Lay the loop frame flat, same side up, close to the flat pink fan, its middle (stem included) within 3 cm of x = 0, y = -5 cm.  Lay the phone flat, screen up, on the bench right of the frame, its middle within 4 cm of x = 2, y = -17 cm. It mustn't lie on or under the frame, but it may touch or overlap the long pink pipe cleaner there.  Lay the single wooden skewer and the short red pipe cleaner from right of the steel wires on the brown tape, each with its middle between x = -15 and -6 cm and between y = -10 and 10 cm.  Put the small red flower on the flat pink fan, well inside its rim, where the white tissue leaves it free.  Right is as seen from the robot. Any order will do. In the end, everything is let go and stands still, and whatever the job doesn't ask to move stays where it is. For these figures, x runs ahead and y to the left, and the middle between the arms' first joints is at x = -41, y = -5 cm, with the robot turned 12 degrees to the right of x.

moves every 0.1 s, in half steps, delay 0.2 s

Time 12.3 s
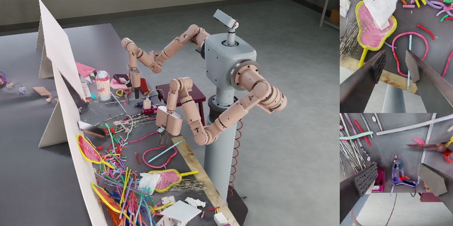C534 R445794731501600500466500594082e479760764 L494785591485598485430500571037e540755569

hold
R495502494e499498497
R482502477498500506500e496496492
R464504455498502512500e492490485
R448504433496502518500e488484477
R435502414495502522500e484480470
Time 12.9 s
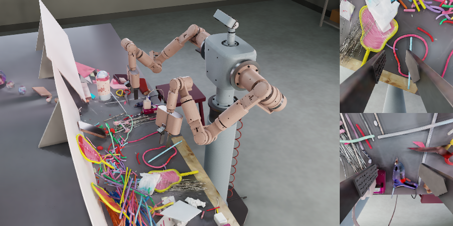C534 R442795728498600500467499594082e479760763 L494784590485598485430500571037e539753568

R428498397494502525500e482474465
R424494383493500529500e481468462
R422490375492500533500e481464462
R424486369489500534500e481462462
R429480368489496534500e481460462
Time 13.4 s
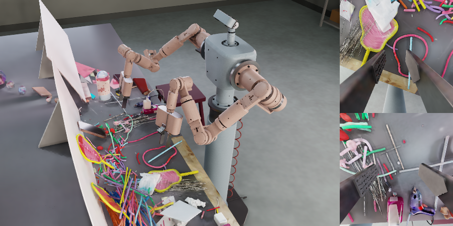C534 R424795702476597495470498595082e475754755 L494784590485598485430500571037e539753568

R434476370488494536500e482458463
R441470376487494536500e483458467
R448468387486494531500e484458470
R456468400486492529500e488460473
R465470413488490525500e490464480
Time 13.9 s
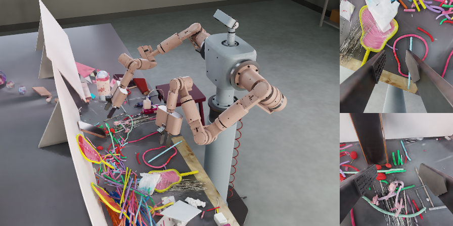C534 R408791672450585485470499595082e471744747 L494784590485598485430500571037e539753568

R475474433491492520500e491470482
R482480452493494515500e494476486
R490488472497496510500e497486491
R495494490e499494496
R499498496
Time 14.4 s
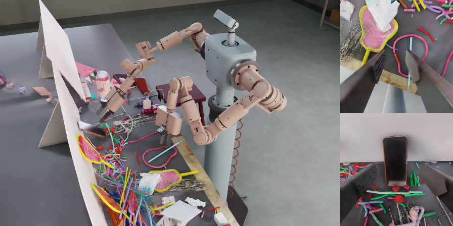C534 R399784651434570473464502593082e468736742 L494784590485598485430500571037e539753568

hold
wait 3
R497508497499498497500e501504504
R485530489494492494500e503512509
R471550485488486490500e505522516
R462558488486488491500e507528517
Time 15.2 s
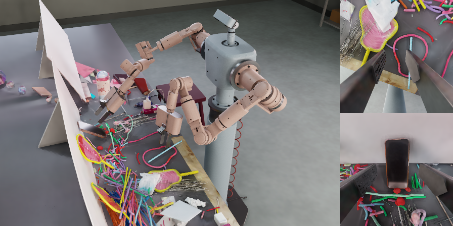C534 R398784650434570472463502593082e468735741 L494784590485598485430500571037e539753568

R459550496485494495500e508524515
R472532502489496496500e505516512
R488514505e502508507
R497504503
hold
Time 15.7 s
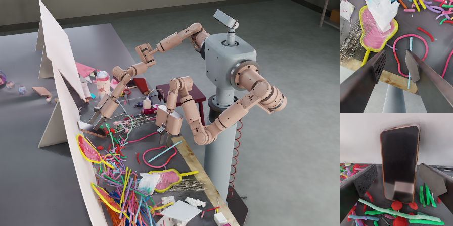C534 R390795647441569458454514588082e469741744 L494784590485598485430500571037e539753568

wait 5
R498502499
R499504497
R498504499
hold
R498502499
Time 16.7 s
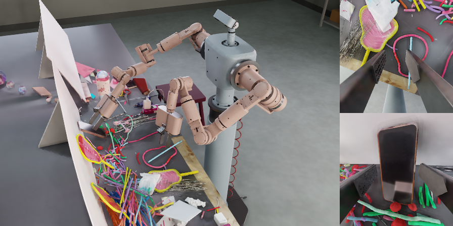C534 R389796647441569458455515588082e470741745 L494784590485598485430500571037e539753568

R498504499
R498504499499500502500
hold
R498504499
R498504499
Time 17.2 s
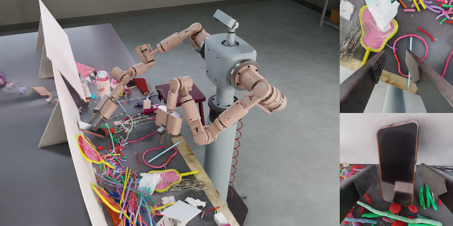C534 R389797647441569458454515588082e470741745 L494784590485598485430500571037e539753568

R498504499
hold
R499504497
R499504497
R499502497
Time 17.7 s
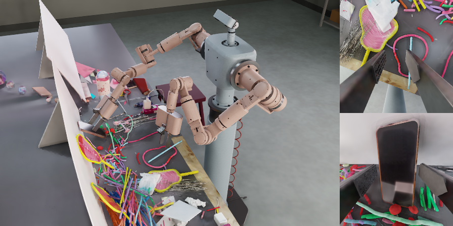C534 R389797646441569458455515588082e470742744 L494784590485598485430500571037e539753568

R499502497
R499504496
R499502496
R499502497
R499504497
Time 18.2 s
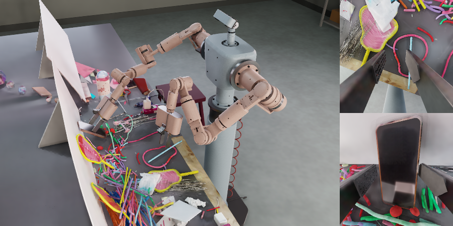C534 R388798646441569458455515588082e470742743 L494784590485598485430500571037e539753568

R499502496
R499502497503502503500
R497504497505504504500
R499504497506502502500
R499502497506504502500
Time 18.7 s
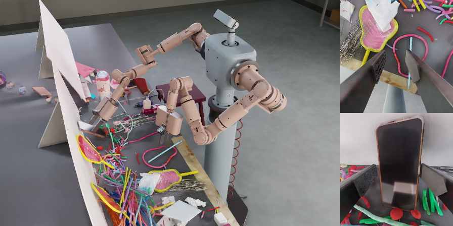C534 R388799645440568459455514588082e471742741 L494784590485598485430500571037e539753568

R499502497506504502500
R499502496506502502500
R499502497506504502500
R499504496505504504500
R499502496503502503500
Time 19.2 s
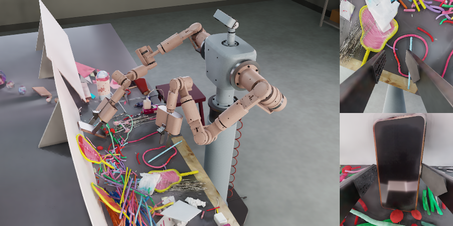C534 R387800645437570465458508590082e471741737 L494784590485598485430500571037e539753568

R499502497506504502500
R499504497508506502500
R501502496
R501500498502500501491
R498500499500500500491
